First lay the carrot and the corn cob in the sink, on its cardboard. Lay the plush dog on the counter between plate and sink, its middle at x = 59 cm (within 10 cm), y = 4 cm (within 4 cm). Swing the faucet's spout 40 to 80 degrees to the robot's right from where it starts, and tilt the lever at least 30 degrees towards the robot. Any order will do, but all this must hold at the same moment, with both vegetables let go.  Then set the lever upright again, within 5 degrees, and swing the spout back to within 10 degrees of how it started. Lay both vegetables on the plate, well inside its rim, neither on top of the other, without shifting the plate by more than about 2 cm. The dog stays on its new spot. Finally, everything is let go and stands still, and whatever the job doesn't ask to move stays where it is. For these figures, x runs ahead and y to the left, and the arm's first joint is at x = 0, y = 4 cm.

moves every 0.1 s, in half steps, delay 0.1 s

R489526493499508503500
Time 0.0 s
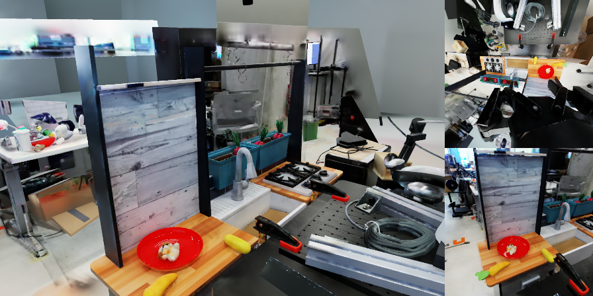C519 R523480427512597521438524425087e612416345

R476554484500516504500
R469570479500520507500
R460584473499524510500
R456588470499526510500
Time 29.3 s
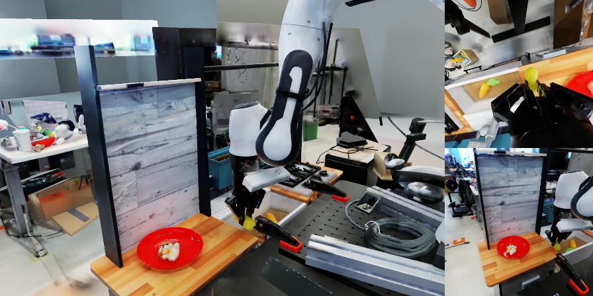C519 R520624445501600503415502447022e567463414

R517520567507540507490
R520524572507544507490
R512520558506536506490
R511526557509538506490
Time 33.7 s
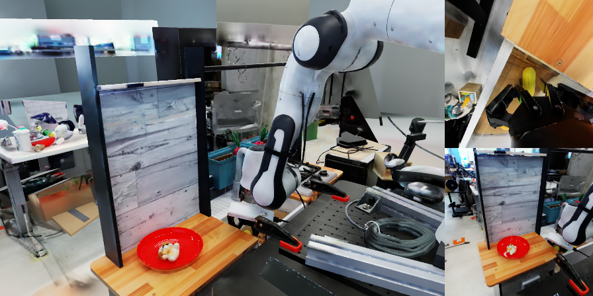C519 R520658468489599510403487519048e566500422

R502464499
R502432499500496500500
R505388492501488497500
R510354482501482495500
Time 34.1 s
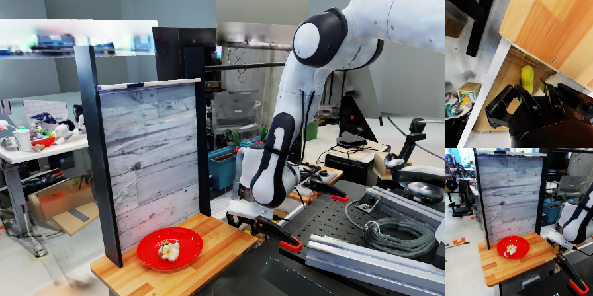C519 R519653469488599511402486517048e566495422

R509346464501470490500
R508352448501458486500
R495382430499450482500
R482408420496448482500
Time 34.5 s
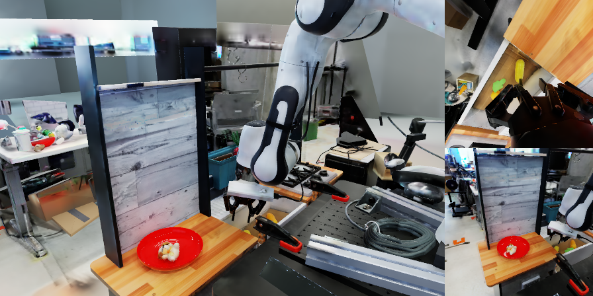C519 R516634467489599513401488501048e565480419

R487440433495460484500
R476460433494462487517
R465472435495460489517
R464478440495462489515
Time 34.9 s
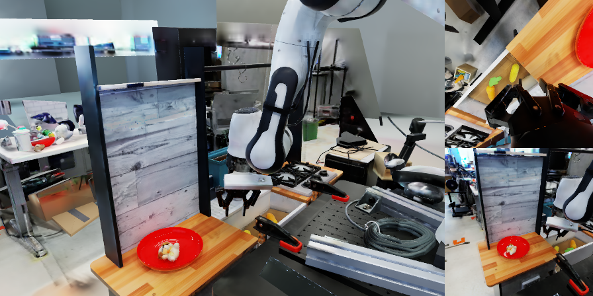C519 R510628459491599511402493483060e563471415

R455478438494460490505
R446478439494458490500
R448478445495460491500
R442478447497460490500
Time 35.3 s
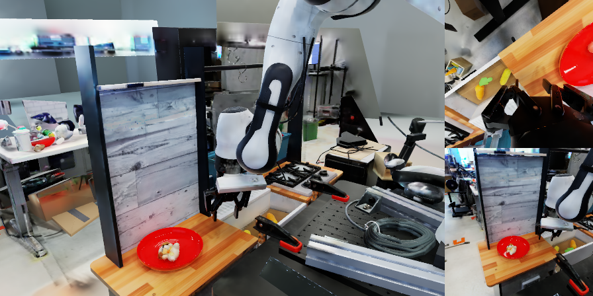C519 R501626449492599508406495466065e560470412

R440480443497456490500
R446482451497460490500
R444480447497458490500
R442480447497456490500
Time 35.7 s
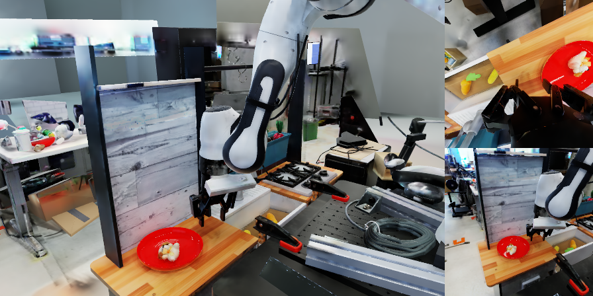C519 R491625441494600506413497450065e557470409

R451482455497460490500
R446482451497460490500
R443484448497456490500
R449488454496462493500
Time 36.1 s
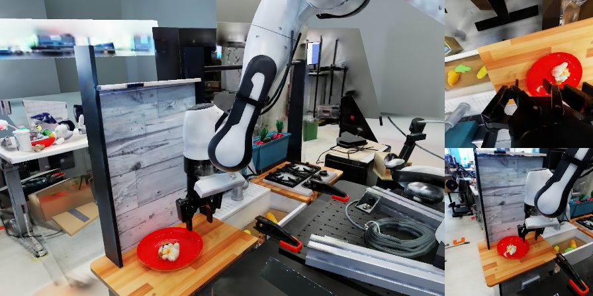C519 R483622433496600504424500435065e554470407

R445490452496460493500
R448496452496462493500
R450498456496462493500
R460500466494470494500
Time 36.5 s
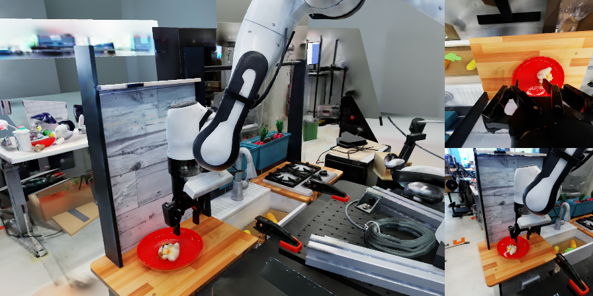C519 R475620426497600503435501424065e552471405

R464506472494474494500
R471510480495478496500
R475512482495480496500
R477512481495480496500
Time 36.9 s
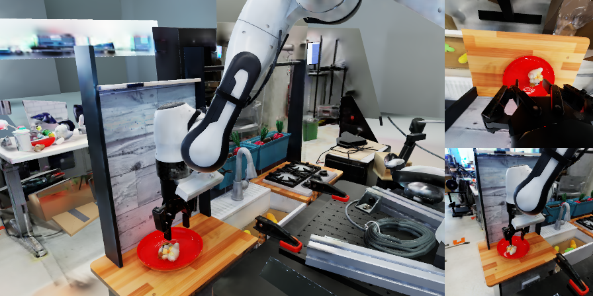C519 R470621422498600502442501418065e550473403

R480510482495482496500
R481508484495484496500
R482506485497484495500
R483506487497484495500
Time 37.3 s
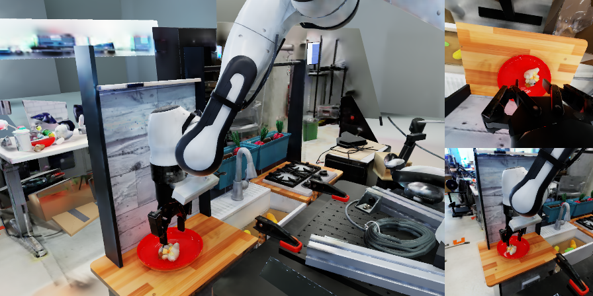C519 R468622420499600502447501415065e548475403

R486504488497486495500
R489504490496488498500
R494502494496490498500
R497500495496492498500
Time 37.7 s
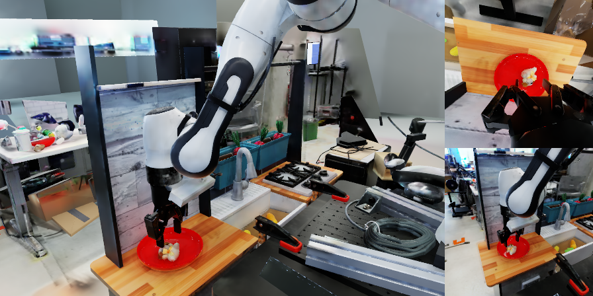C519 R466623419499600502449501414065e547476402

R498500497496492498500
R498500497496492498500
R498500497496494498500
hold
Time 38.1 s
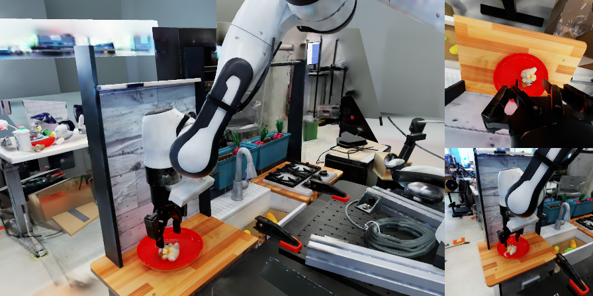C519 R466623419500600502452501412065e547477402

hold
hold
hold
hold
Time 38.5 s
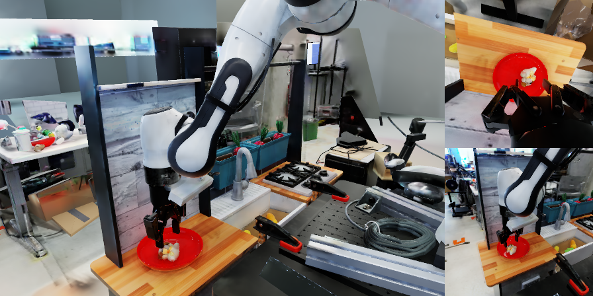C519 R466623419500600501453501412065e548477403

hold
hold
hold
R499522498500500500507
R497544499500500500507
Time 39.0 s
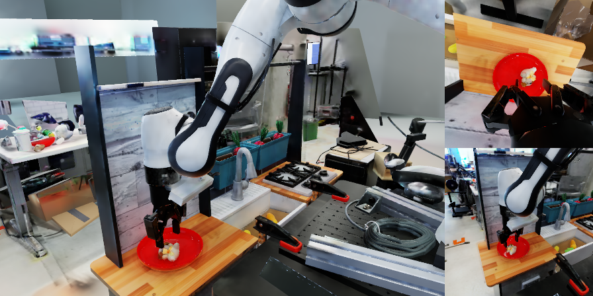C519 R466623418500600500452500412066e548478403

R497556499500498500506
R495560503
R491552505
R489540509
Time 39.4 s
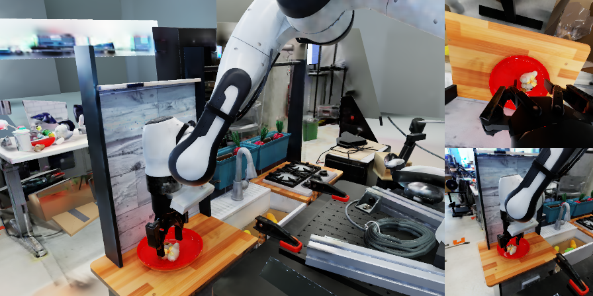C519 R467630417502600498453499412072e547483404

R487528510504498502460
R487520510507498503460
R489512509507498503460
R491508508507498503460
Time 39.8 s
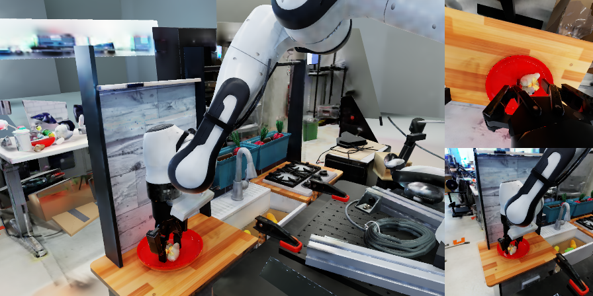C519 R466634418502600497453499412050e546486404

R491504508507500503460
R493504507507500503460
R493504507505500501461
R493504507504500502461
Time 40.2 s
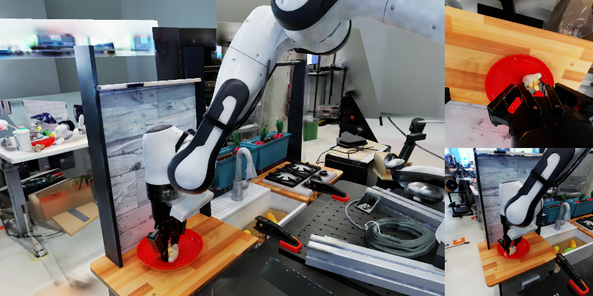C519 R466634418502600498453499412040e546487404

R491504505
R493504504
R497488502
R500472500
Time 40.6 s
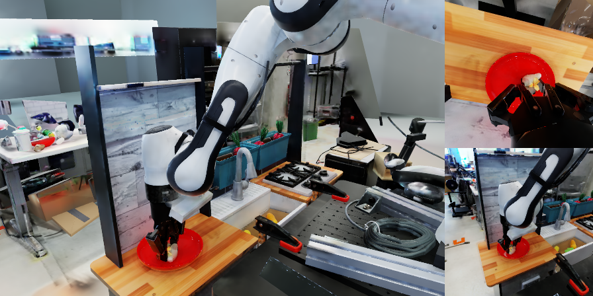C519 R465634418501600500453500412040e545487403

R500442500
R503414498
R507420496
R517436490
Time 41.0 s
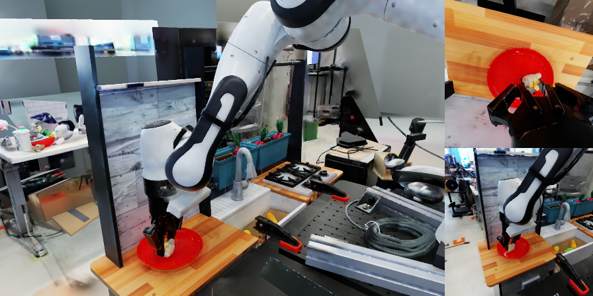C519 R462628420498600501453500412040e545484402

R525458487
R530476484497500495490
R528482485497500495490
R526484489497500495490
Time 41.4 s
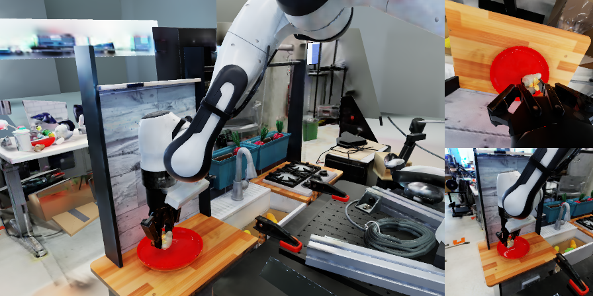C519 R463625419498600501453500412040e546480402

R521482492
R514484496
R509488499
R504494500
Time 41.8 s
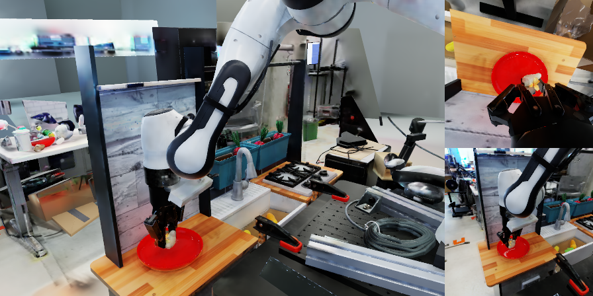C519 R465623419500600500453500412039e547478403

hold
R497504499
R497506499
R497506502
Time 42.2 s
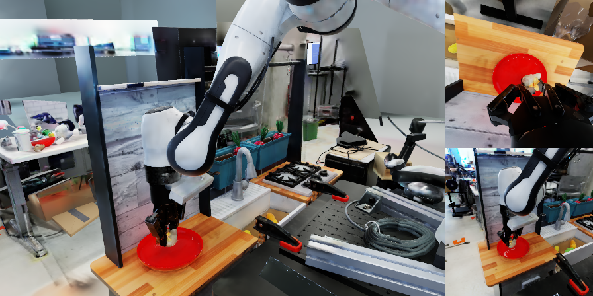C519 R466623418500600499453500412039e548477403

R497504502
R497504502
R497504502
R497504502
R497504502
R520496518502504499490
R546488533502506499490
R546488533
R563488541501506502490
R572488545501508502490
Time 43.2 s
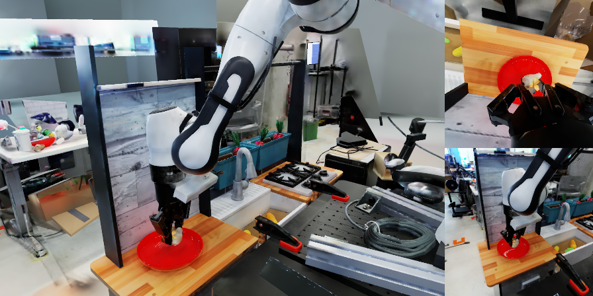C519 R471623422502600499450500413039e550476405

R583490548502508503490
R567488537502506503490
R568492538503506505490
R570496537501506506490
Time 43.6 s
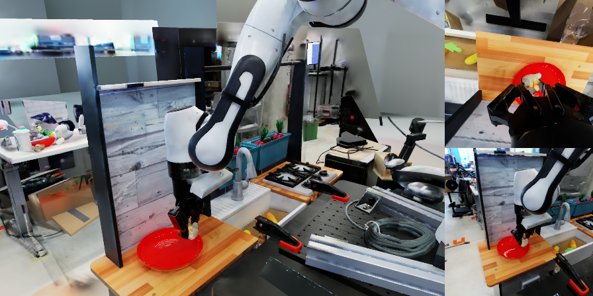C519 R481624429503600499446501416039e554473408

R576500545501508506490
R561498535501506506490
R563500539503506505490
R562502537503504505490
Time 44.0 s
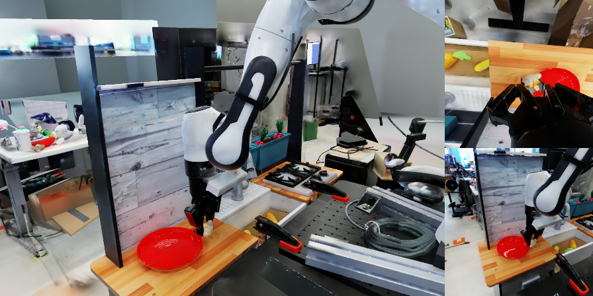C519 R491626435502600499442500419039e558472411

R562504537503504505490
R553502533501504506490
R542508526
R530512522
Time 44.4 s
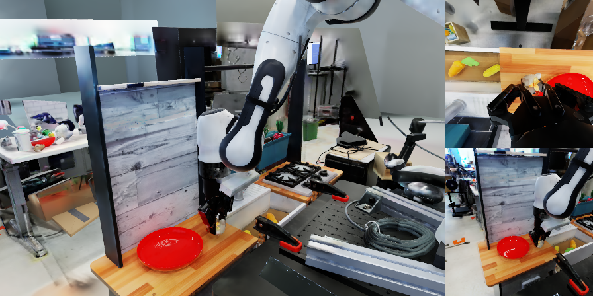C519 R500628440503600499438501421039e561472413

R522516517501498506490
R516518514501498506490
R509520511501496506490
R505520509501496506490
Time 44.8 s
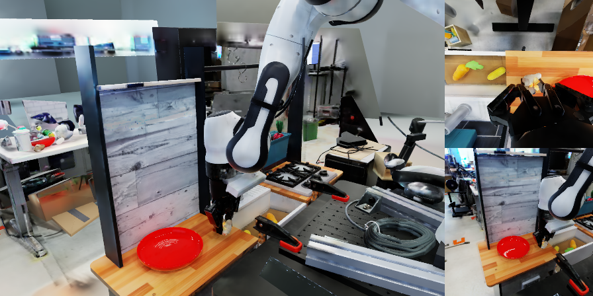C519 R503630442503600499437501422039e562472415

R501522509501496506490
R496522509501496506490
R495524510501496506490
R491522512501496506490
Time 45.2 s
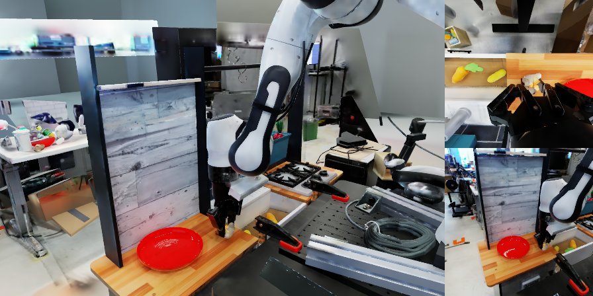C519 R505632441503600499437501423039e562474415

R489518513502494508529
R489512513504494507529
R491508515504494507529
R492506514503494505521
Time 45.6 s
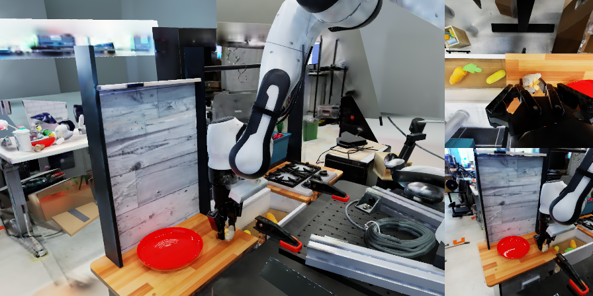C519 R505634441503600499437501423056e561475415

R489506513503496505513
R492506510503496505500
R494506506
R497504502
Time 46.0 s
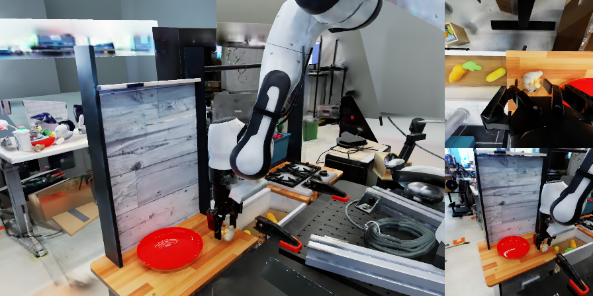C519 R504634443500600500438500422069e561476416

hold
hold
hold
hold
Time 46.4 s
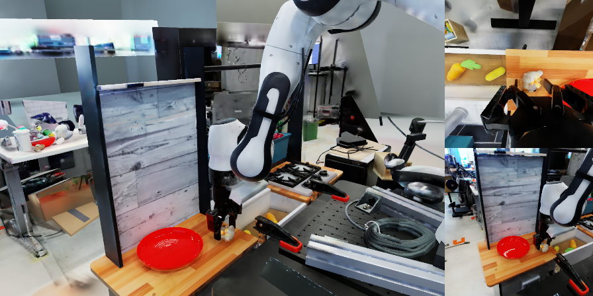C519 R503635443500600500438500421069e561476416

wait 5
R513466506498500501500
R523432514498500504500
R544418530496500509500
R564412536496502512500
R578418537492502514500
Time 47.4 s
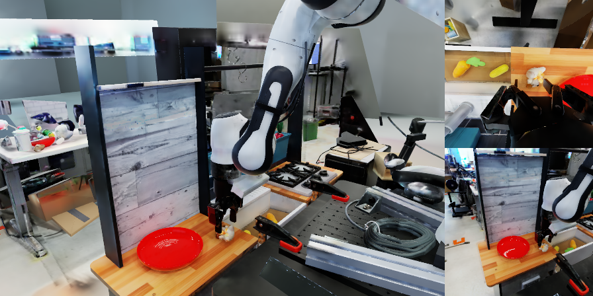C519 R506628448497600501438499421069e566472417

R566438520493502511500
R565450519493500511469
R563458523494500513469
R567462529494500513471
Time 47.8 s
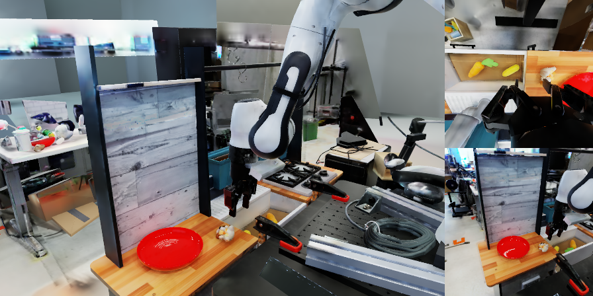C519 R516622455492600500438495422056e577466421

R555466525494500513482
R556468531494500513491
R557470536494500513500
R561470542494500513500
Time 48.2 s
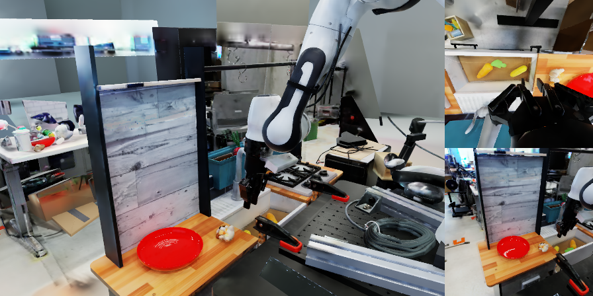C519 R526619462487599499439491421037e588464424

R549474534496500512500
R547476539496502512500
R545478543493502511500
R546480552494500513500
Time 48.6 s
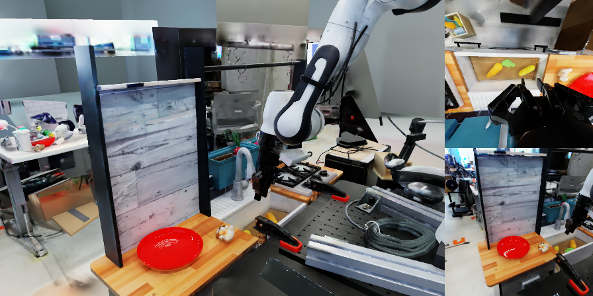C519 R534616471482598499439488421037e599464427

R538484543492500510500
R532486553492500510500
R524486563491500512500
R521484576491500512500
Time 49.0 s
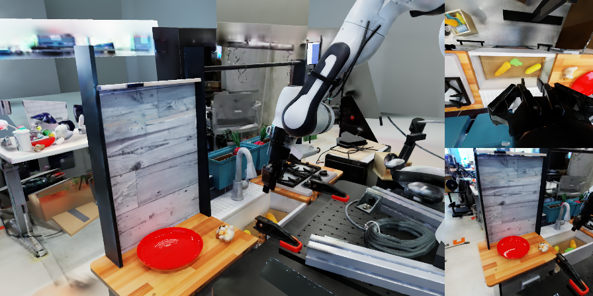C519 R542614479478598498440485421037e608466428

R514488562491502512500
R502486569491502512500
R488484573489500513500
R478478584491500515500
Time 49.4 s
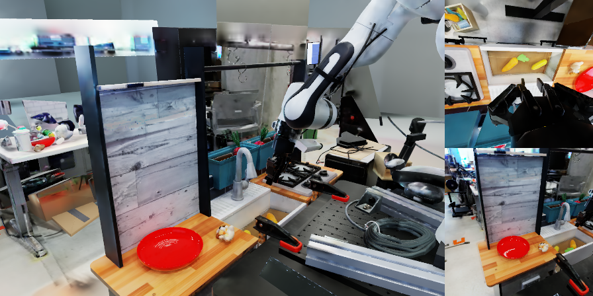C519 R545612490474597497441482421037e614469429

R479480569491500512500
R470480570491502512500
R460480569491502512500
R451476577489502513500
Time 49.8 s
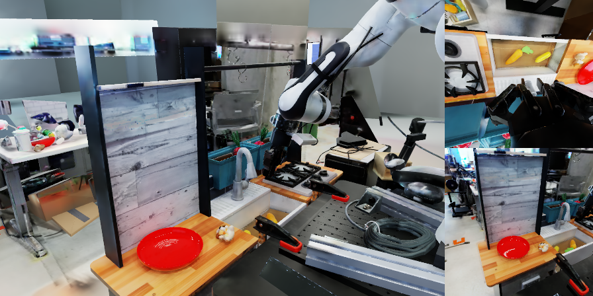C519 R542609501470595496442479422037e616475431

R457480564491502512500
R448486565491500512500
R438492564491500512500
R431494568490500511500
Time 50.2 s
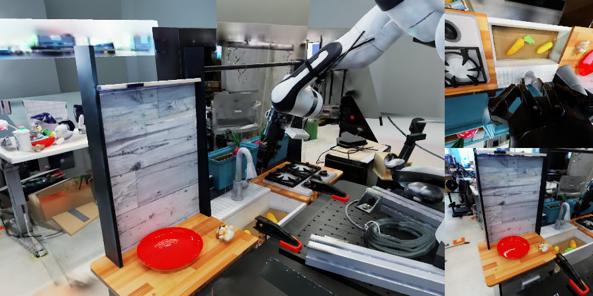C519 R536606510467594495442475422037e613481432

R438496556492502510500
R450516537494502509500
R462530518493502507500
R474540507493500507500
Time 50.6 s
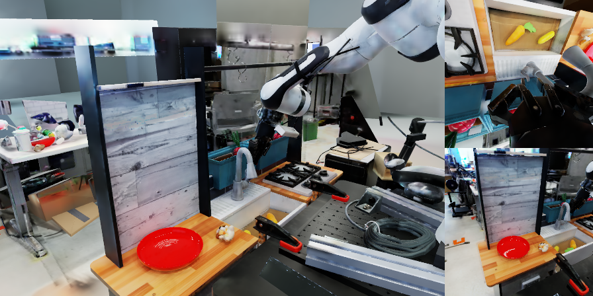C519 R528607517465593494443474423037e607488434

R480540503493500504500
R485532502493500504500
R488524503495500503500
R489516505
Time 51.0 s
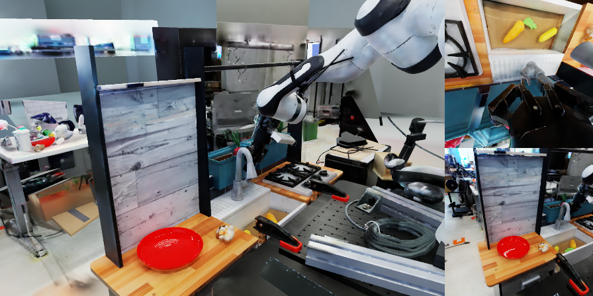C519 R526613516463593493443472423037e605494434

R490514503
R492514502
R493516500
R494512501
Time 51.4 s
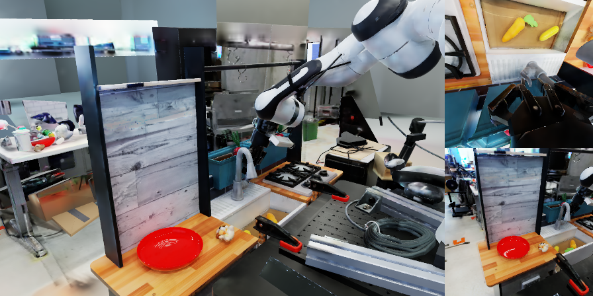C519 R525615516463593493443472423037e603496434

R497506502
hold
hold
hold
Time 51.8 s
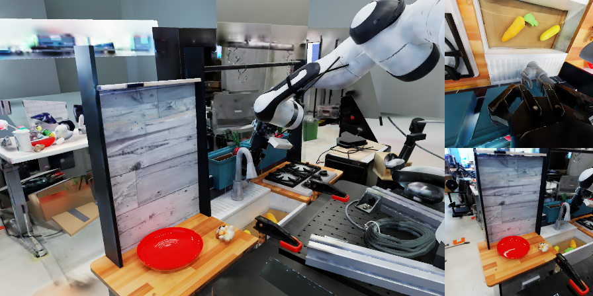C519 R524617516463593493443472423037e603498434

hold
hold
hold
hold
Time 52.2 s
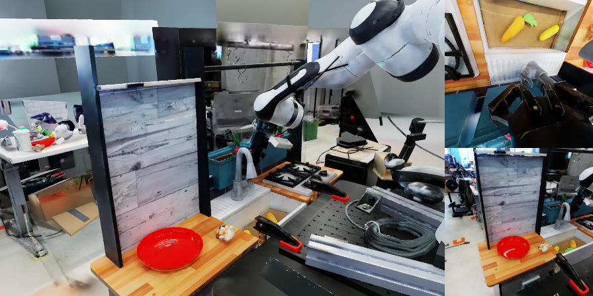C519 R524616517463592492443470423037e602498434

hold
hold
R502502499500500500463
R504502502500500500463
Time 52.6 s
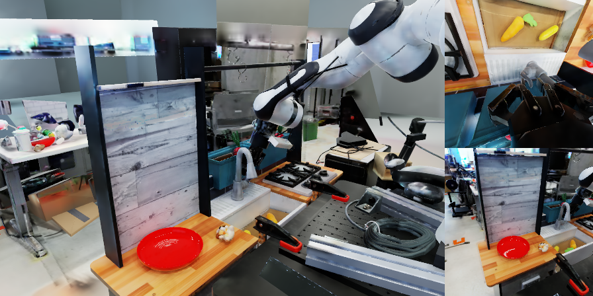C519 R524616517463592492443470423035e602498434

R504500502500500500466
R502500503500500500476
R497498499500500500485
R497498499500500500485
